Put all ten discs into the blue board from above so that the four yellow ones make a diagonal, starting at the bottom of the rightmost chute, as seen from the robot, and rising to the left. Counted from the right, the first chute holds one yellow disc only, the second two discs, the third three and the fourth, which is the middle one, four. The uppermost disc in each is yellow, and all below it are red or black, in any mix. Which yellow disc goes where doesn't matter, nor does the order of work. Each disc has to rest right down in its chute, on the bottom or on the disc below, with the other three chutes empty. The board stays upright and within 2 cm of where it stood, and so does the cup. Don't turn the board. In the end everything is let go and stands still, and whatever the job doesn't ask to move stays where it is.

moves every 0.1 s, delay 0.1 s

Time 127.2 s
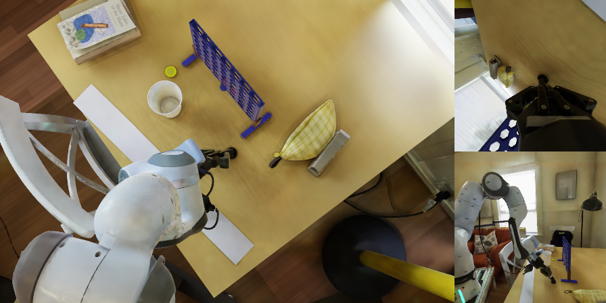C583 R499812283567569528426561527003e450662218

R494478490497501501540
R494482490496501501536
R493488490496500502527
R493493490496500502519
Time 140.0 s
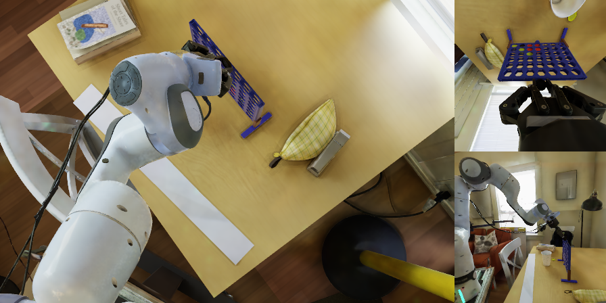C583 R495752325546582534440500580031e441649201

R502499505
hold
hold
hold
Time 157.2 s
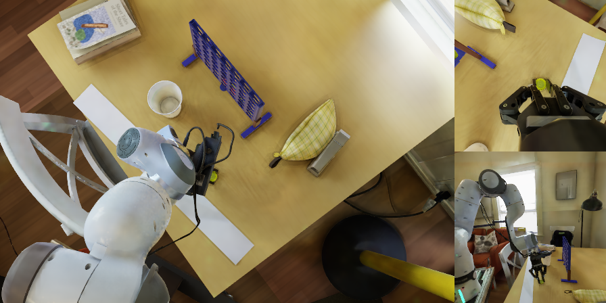C583 R486816266547587486470501405030e448659216

hold
hold
hold
R500499499500500500517
R500499499500500500517
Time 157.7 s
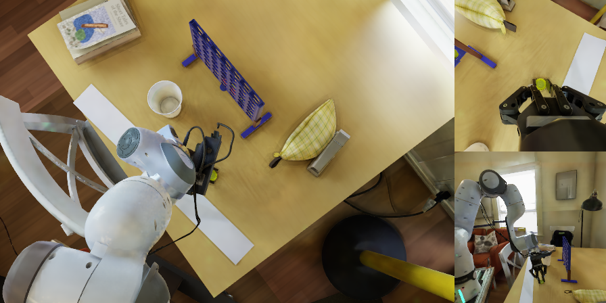C583 R486816266547587486470501404030e449660216

R500499499500500500517
R500499499500500500509
R500492499500500500519
R500486499500500500519
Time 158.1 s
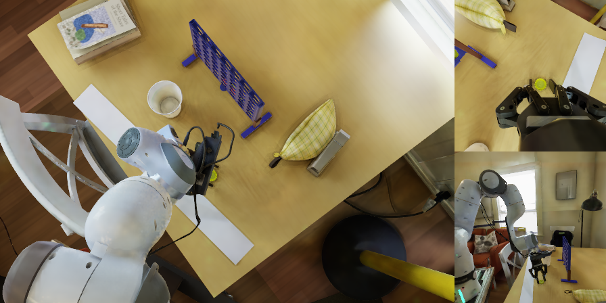C583 R486816266547587486470501405047e448660216

R500475499499498495519
R500465499498495491512
R498474497496492485500
R496486495495491482500
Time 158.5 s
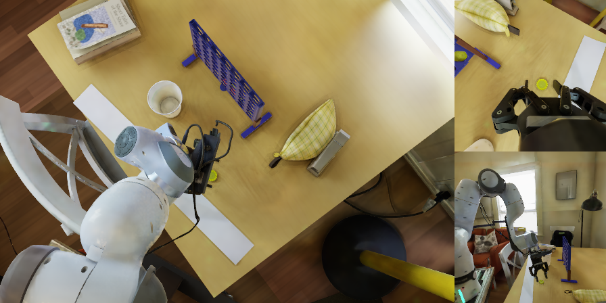C583 R486813268551585488473502404066e447659215

R495496493495493483500
R497504493496495486500
R501507495496496489500
R504508496497497490500
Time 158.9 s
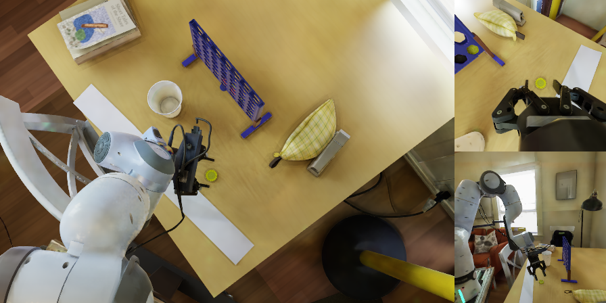C583 R484813267563577490482502402066e443659217

R506507497497498491500
R505506499498499492500
R505506501498500494500
R505505501499500495500
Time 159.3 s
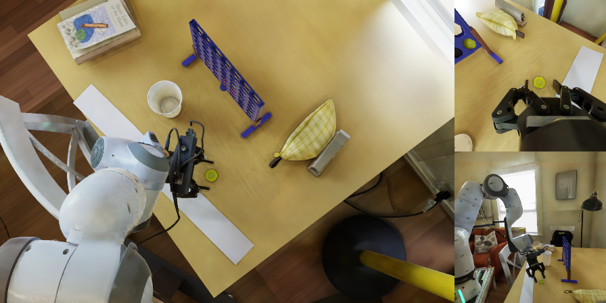C583 R484815266567574490484501401066e442661220

R505502501499500496500
R505500501499500496500
R504498500499501496500
R504497500499501497500
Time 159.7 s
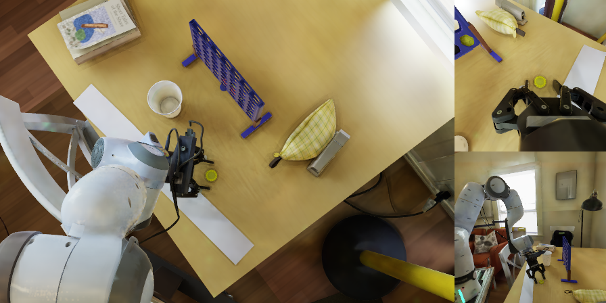C583 R484817266568573490485501401066e442663222

R504497500499501497500
R504497500499501497500
R503497500499501497500
R501498499
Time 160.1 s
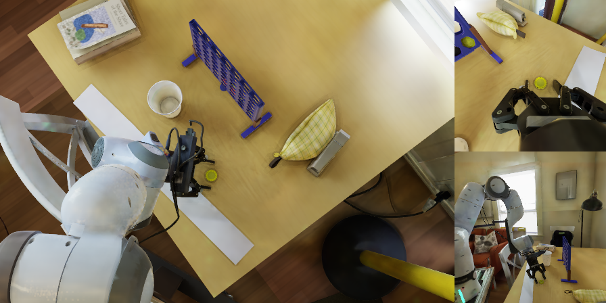C583 R485816267569572490484501401066e442663222

hold
hold
hold
hold
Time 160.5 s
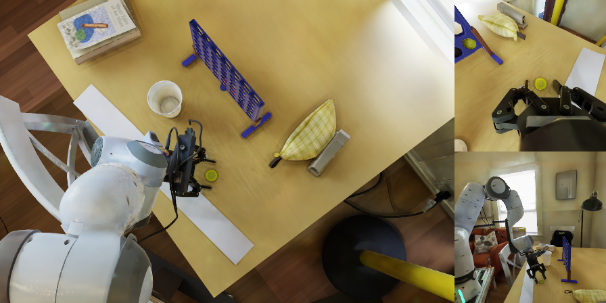C583 R486816267570571490484501401066e442663222

hold
R499500499500500501460
R499500500500500501460
R499500500500500501460
R499500500500500501464
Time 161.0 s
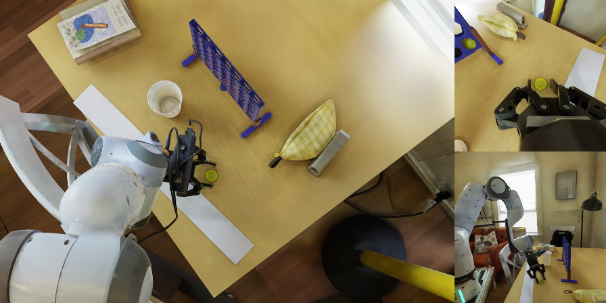C583 R486816267570571490484501401049e442663222

R499500499500500501473
R498501499500500501482
R498501499500500501487
R498501499500500501487
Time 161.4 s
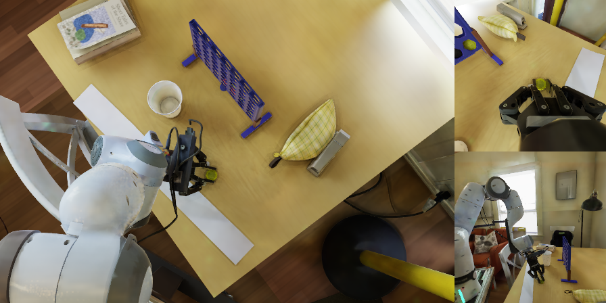C583 R486816267570570489484501401030e442663222

R498496500500500501487
R498491500
R498482502503503502490
R499474504506506503490
R500465507511511504490
R501460508515515505490
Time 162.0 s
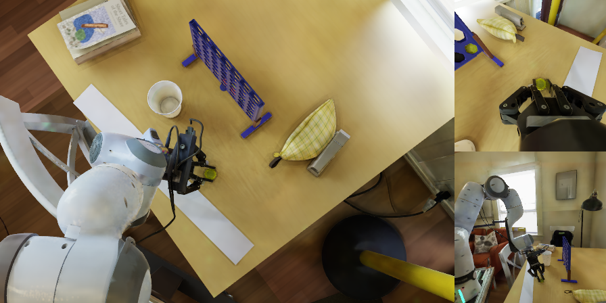C583 R485813268569571488479504402030e441662220

R501459509518518505490
R500459509520520506490
R499461510521521506490
R498463511521521506490
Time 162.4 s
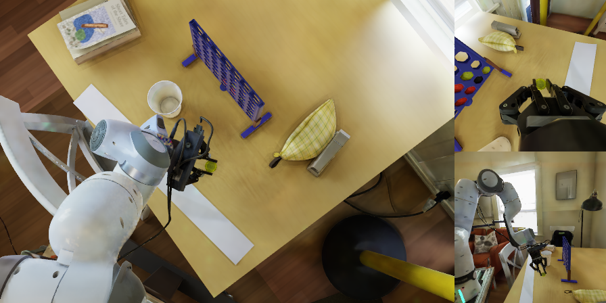C583 R486803272564576488461518410030e441656213

R498464512521521506490
R498465513520520506490
R499466514520520505490
R500466516520521505490
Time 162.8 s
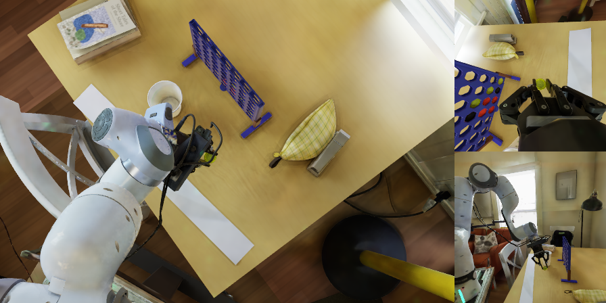C583 R486794277557581490442532425030e441652206

R500467518521521505490
R501467520521521505490
R502468521521521505490
R502468522520521505490
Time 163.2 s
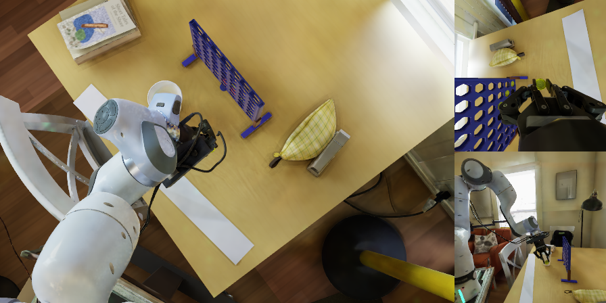C583 R485785282552586494426541447030e440649200

R503469523520521505490
R503469524520521505490
R504470524520521505490
R504470524520521504490
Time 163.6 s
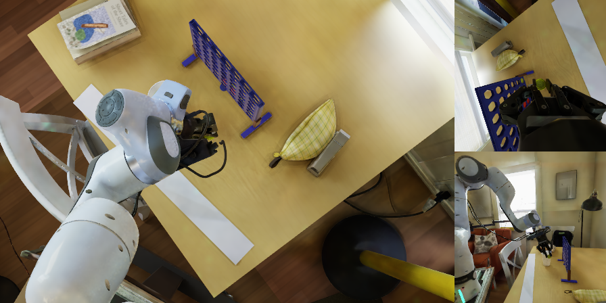C583 R485777289547588500415545473030e439647196

R505471524520521504490
R505471525520521504490
R506472525520521505490
R507472525520521505490
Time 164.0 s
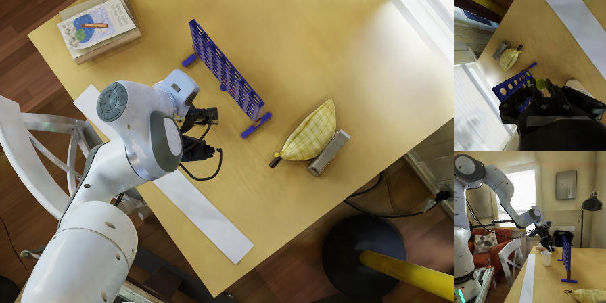C583 R486770297544590508410544500030e439647194

R508473526520521505490
R508473526520521505490
R508474527520521504490
R509474527520521504490
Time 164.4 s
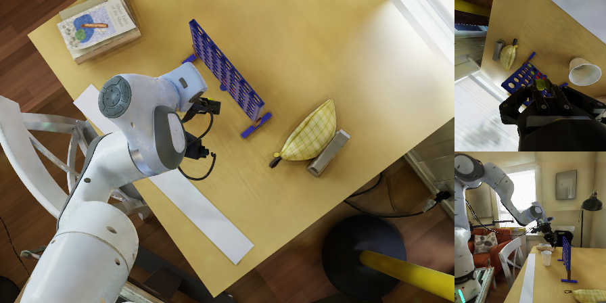C583 R487762305542589516411537528030e439646193

R509475528520521505490
R510477529519521505490
R512479530519521505490
R512482530519521504490
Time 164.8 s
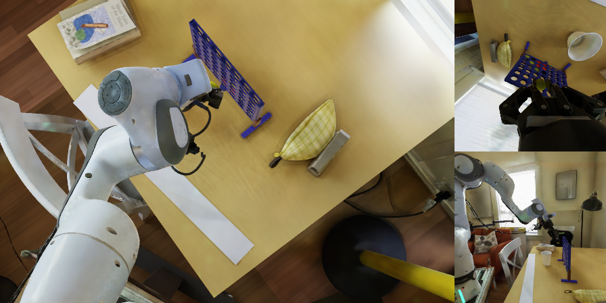C583 R488755312542587524418525552030e439646193

R511489524514515503490
R512494524512513502490
R513496523511511501490
R513497523511511501490
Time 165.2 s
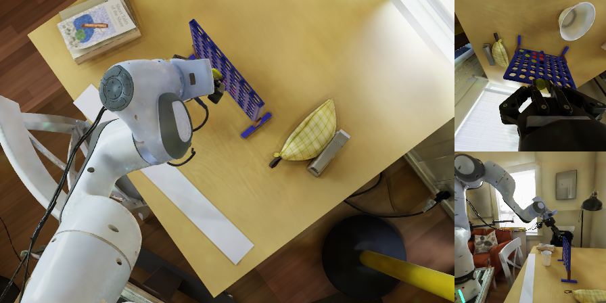C583 R490751318542586530428512569030e440647195

R511498518508507500490
R511500516506506499490
R510501515506505499490
R511501515506505498490
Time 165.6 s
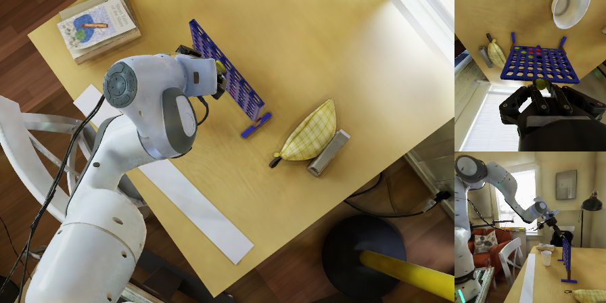C583 R492750322543584532435504576030e440648197

R511501514505504498490
R511503513504503498490
R511503513503502498490
R510503511503501498490
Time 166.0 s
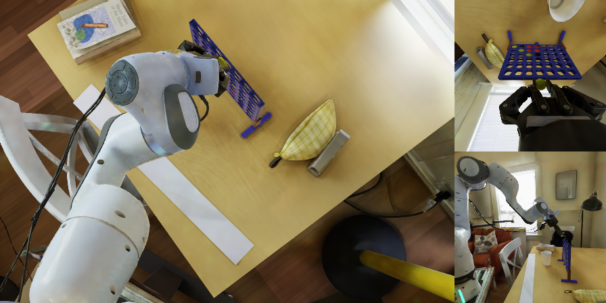C583 R494751324544583533439501579030e441648199

R508502509502500498490
R507501507501499497490
R506500506501499497490
R505500506501498497490
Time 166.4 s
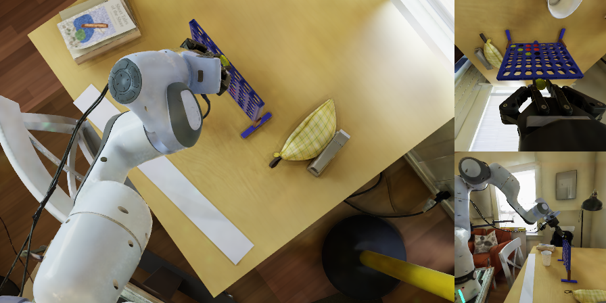C583 R494751325544583534440500580030e442649200

R505500506501499497490
R504500505
R503501504
R502500502
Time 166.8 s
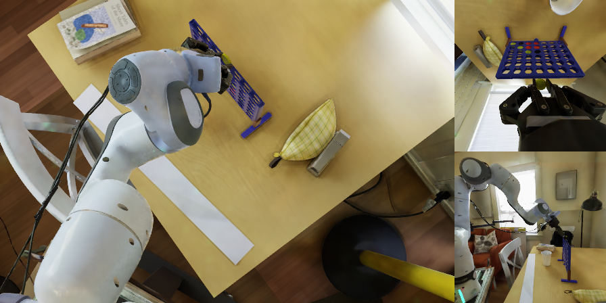C583 R495751326546582534440500580030e442649201

hold
hold
hold
hold
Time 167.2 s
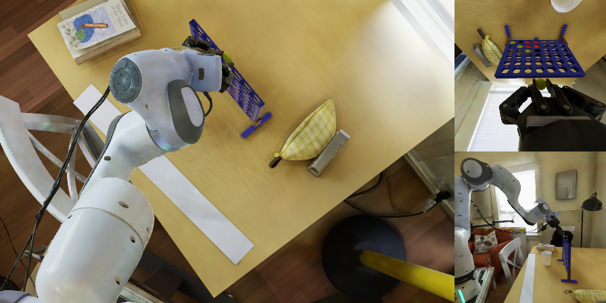C583 R496751327546582535440501580030e442650201

hold
R499503499
R498505499499500501490
R498507499
R499509499
R499509500
R499509500
R500507500
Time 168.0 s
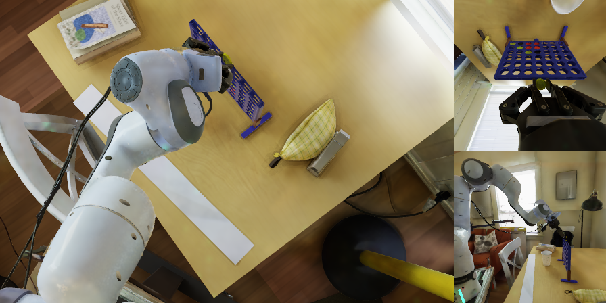C583 R496753327546582534439501580030e442650202

R500505500
R500503500
hold
hold
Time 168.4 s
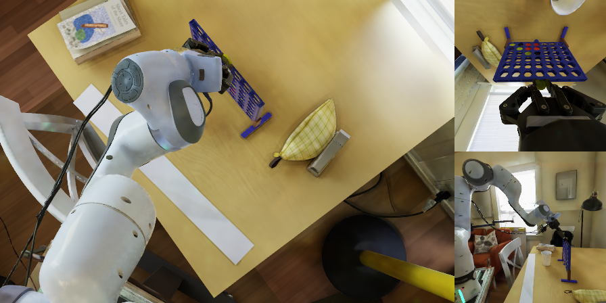C583 R496755327546582534439501580030e442650203

hold
R500501500500500500517
R500501500500500500517
R500501500500500500517
R500501500500500500509
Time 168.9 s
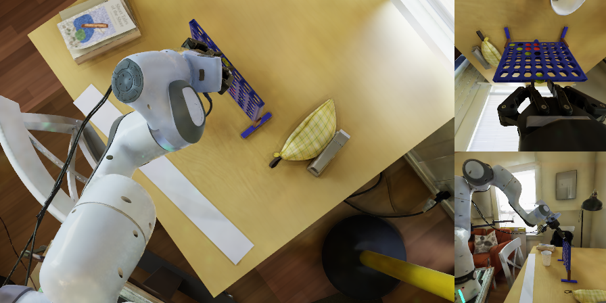C583 R496755327546582534439501580043e442651203

R494493495
R488486490
R474475479
R463466466
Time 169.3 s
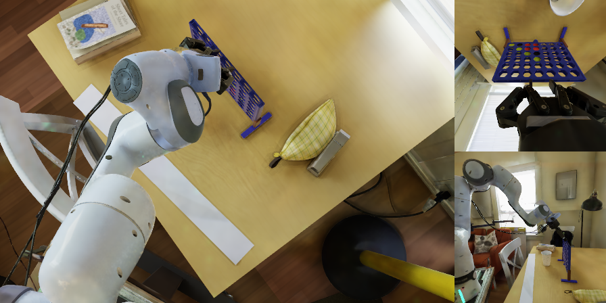C583 R494754327546582535439500579047e442650202

R462468460
R466473458
R474481462
R481488467497502500500
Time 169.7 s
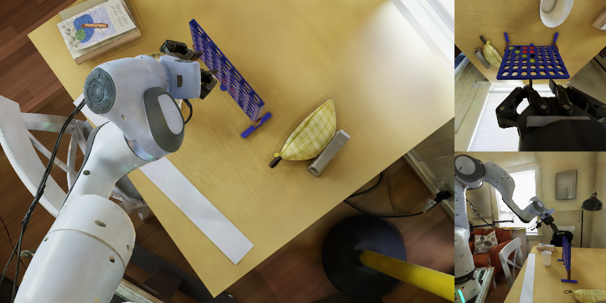C583 R485746323545581537438499578047e438646194

R485493472497502500500
R489495476497502500500
R490496478497502500500
R490495479497502500500
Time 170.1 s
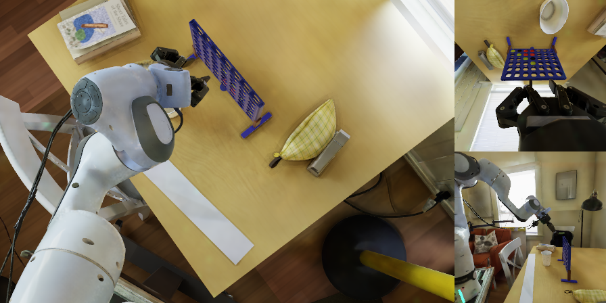C583 R482744319545581537438498578047e436645189

R489494479497502500500
R488494479497502500500
R490494480497502500500
R492495481497502500500
